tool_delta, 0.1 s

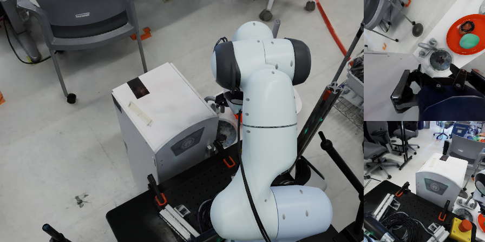R 179 1243 864, -32 89 32, 92 37 -14, 88. Camera 1068, 0 84 55, 100 0 0

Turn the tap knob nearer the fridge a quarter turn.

R492504488498501501500
